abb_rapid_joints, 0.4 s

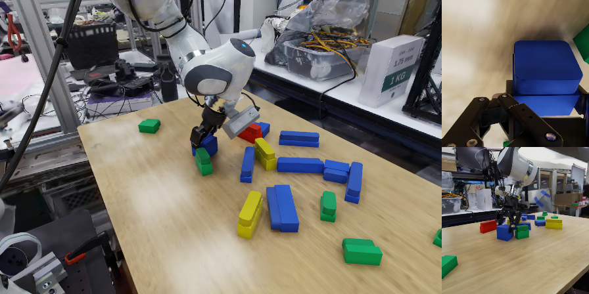R joints 11 34 8 -110 33 137 -120, 553 265 44, -17 41 -90, -93 -36 1, 64. Camera 217 -393 503, 44 71 -55, 84 -55 -5
MoveAbsJ [11.0,33.8,7.8,-109.6,33.4,136.8,-120.2], vmax, fine, tool0;
g_MoveTo 63.7;

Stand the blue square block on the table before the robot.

MoveAbsJ [11.5,33.7,7.6,-110.0,33.2,138.2,-119.9], vmax, fine, tool0;
g_MoveTo 23.3;
